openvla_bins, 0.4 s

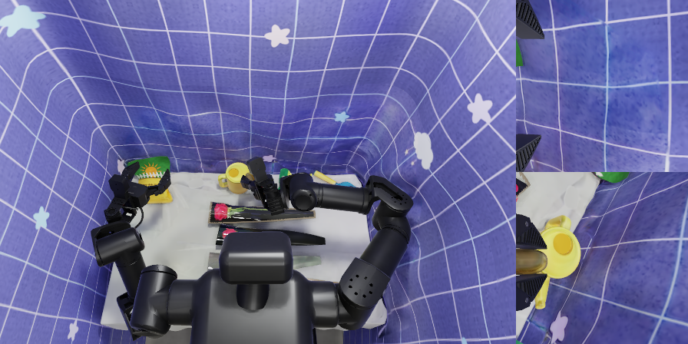R -32 19 1199, -35 -22 91, 88 -42 23, 31. L -366 -26 1132, 24 -68 69, 97 22 -11, 108. Camera 1235, 1 -50 -87

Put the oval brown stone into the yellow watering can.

109 110 137 171 109 142 0 128 128 128 128 128 128 255
